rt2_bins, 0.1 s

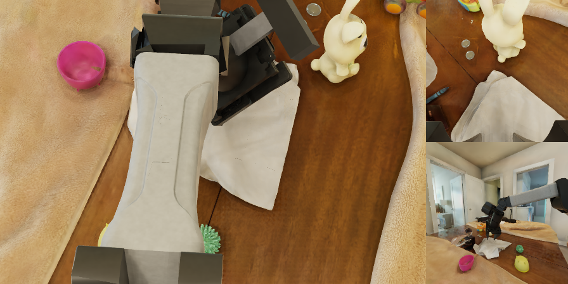R 553 162 48, 57 -23 -79, -60 -77 -20, 42. Camera 143 4 766, 42 18 -89, 40 -92 0

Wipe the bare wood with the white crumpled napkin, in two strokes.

0 119 129 144 129 125 128 45
